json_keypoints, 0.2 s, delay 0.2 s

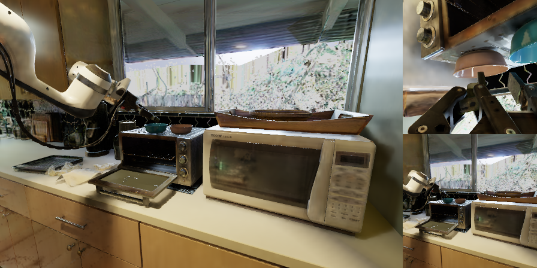R 730 28 333, 70 -42 -57, 58 81 12, 35. Camera 128 -546 411, 86 48 -18, 49 -87 0
{"arm": {"points": [646.2, 78.8, 402.1, 714.6, 6.2, 329.9, 746.3, 50.3, 336.4]}}

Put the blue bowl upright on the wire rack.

{"arm": {"points": [640.0, 100.9, 404.0, 707.9, 28.3, 331.4, 740.1, 71.3, 338.8]}}
